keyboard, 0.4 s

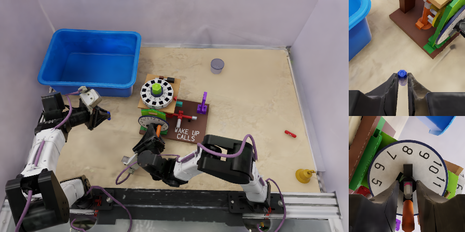R -73 873 409, -35 29 89, -49 -87 9, 24. L -237 817 446, 73 39 56, 61 0 -79, 13. Camera 963, 1 88 47, 100 -2 0

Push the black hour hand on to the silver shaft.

R> s1 z18 L> x13
